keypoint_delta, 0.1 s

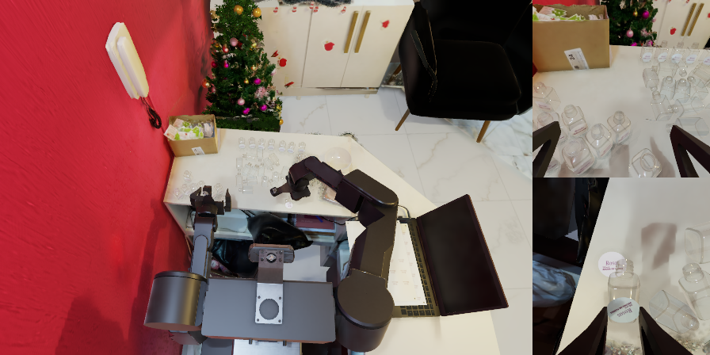R 128 1163 559, 2 100 0, -30 1 95, 28. L -188 1111 553, 6 33 94, 100 0 -6, 100. Camera 1211, 1 88 48, 100 -1 0

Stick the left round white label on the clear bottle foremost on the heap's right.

R507497497496500505499499496 L500500500496500500504500500
